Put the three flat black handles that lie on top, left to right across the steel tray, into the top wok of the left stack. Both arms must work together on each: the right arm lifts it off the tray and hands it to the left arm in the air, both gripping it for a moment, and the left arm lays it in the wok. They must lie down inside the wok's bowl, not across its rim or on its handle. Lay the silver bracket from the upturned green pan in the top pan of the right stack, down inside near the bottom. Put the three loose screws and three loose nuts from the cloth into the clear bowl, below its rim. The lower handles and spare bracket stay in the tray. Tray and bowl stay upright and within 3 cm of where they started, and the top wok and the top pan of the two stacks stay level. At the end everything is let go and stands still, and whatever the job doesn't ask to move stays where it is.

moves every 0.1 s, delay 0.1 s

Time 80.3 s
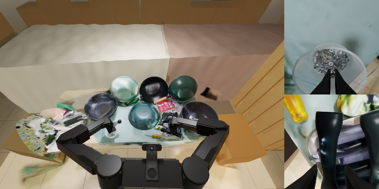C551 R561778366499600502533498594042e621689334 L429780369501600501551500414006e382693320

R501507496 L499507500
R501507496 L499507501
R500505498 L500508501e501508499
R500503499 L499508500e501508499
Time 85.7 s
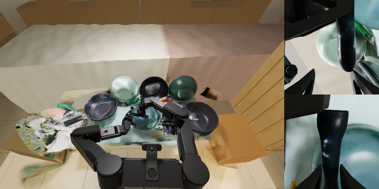C551 R488755396462592491494508600028e565690358 L470741396511516598458590490055e394703332

R476481487500495505490 L507507499
R476481486500494506490 L507507497498502500486
R476481486500494506490 L508506496498502500486
R476481486500493506490 L509505496498503499493
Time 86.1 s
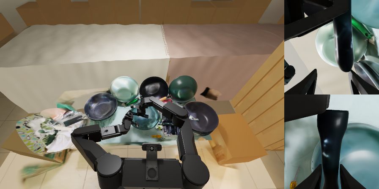C551 R488755397462592491496508600028e565690358 L470742397510516598457590490044e394703333

R476482485500493505490 L510503496499503498500
R476482485500494505490 L509503496499502498500
R475482485501494506490 L509504496
R475482485501493505490 L509504496498502499460
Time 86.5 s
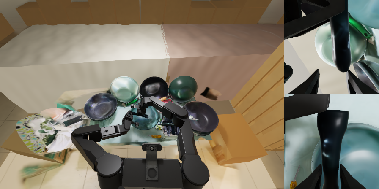C551 R488755397461592491496508600028e565690358 L470742397510516598457590490041e394703333

R477482484500493505490 L510504496498503499460
R477483484500493505490 L513499496499504497474
R476482484500494506490 L515496496500504497494
R475482484500494506490 L514496496500504497500
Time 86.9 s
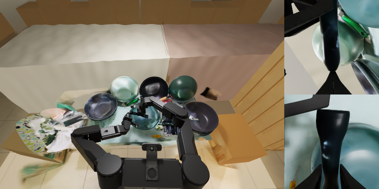C551 R489755397462592492496507600028e565690358 L468745397509518598456589488000e394704332

R476482484500493506490 L514497496500504497500
R476482484500493505490 L515497495499504497500
R476483484500493505490 L515497495499504498500
R476482484500493505490 L515497496500504498500
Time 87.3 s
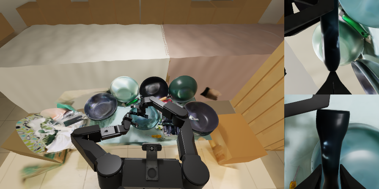C551 R489755397462592492496507600028e565690358 L468744397509518598456589488000e394704332

R476482484500493505490 L515497496500504498500
R476482484500494505490 L515497496499504497500
R476483484500493506490 L515497496500504497500
R476482484500493506490 L514497496500504498500
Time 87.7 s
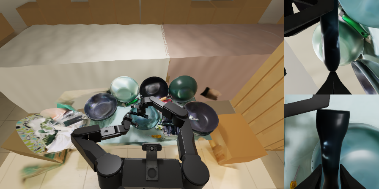C551 R489755397462592491496508600028e565690358 L468744397509518598456589488000e394704332

R476483485500493505490 L514498496499504498500
R476483484500493505490 L515498495499504498500
R475483484500494505490 L514497496500503498500
R475483484500494505490 L514497496500503498500
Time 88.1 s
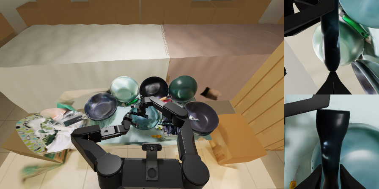C551 R489755397461592491496508600028e565690358 L468744397509517598456589488000e394704332

R476483484501493505490 L515498495499504498500
R476483484501493505490 L515498495499504498500
R476483484500493505490 L515498496499504498500
R476483484500493505490 L510495495500504498500
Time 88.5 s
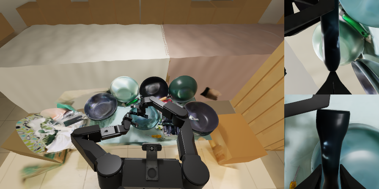C551 R488755397461592491496508600028e565690358 L468744397509517598456589488000e394703332

R476483484500494505490 L504492495500504498500
R476482484500494505490 L497489494499504498500
R477483485501494505490 L492488495500502498500
R480484487501494504490 L493488497
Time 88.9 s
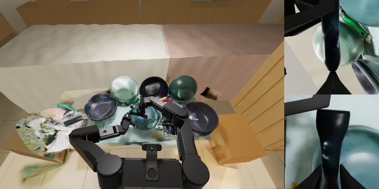C551 R487754396460591491495508600028e565690359 L466743396511518598456589488000e392702330

R485486489501494503490 L493489498501501499520
R488488492501495503490 L493489500501501499520
R489488494501496502490 L492490500501500499515
R491489495501497502490 L490495499
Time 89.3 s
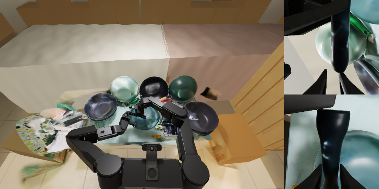C551 R484753395459590489492508599028e564690359 L465740395514517597458590490018e389700328

R493490496501498502490 L489495500
R495491497 L491496501
R496491498 L490496502500499500540
R497492498 L489495502500499501540
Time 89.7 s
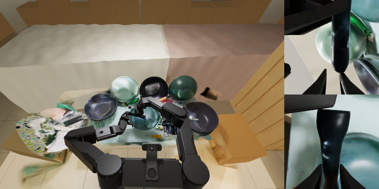C551 R483752394458590489491508599028e563690359 L464739395515517597458590490026e388699327

R498492500 L490497501500498501536
R503495506 L494498500500498500517
R506497508 L496499500500499500506
R506499507 L497499500
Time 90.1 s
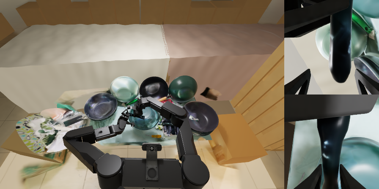C551 R481750392457590488488507599028e563690359 L462738395514517598458590490069e387698326

R505501505 L497499500
R504501504 L497499500
R504501504 L497499500
R503500503 L497499500
R503500502
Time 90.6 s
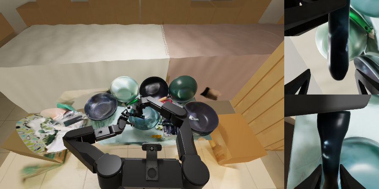C551 R481750392457590489488507599028e563689359 L461738395513517598458590490069e387698326

R503500502
R502500502
hold
hold
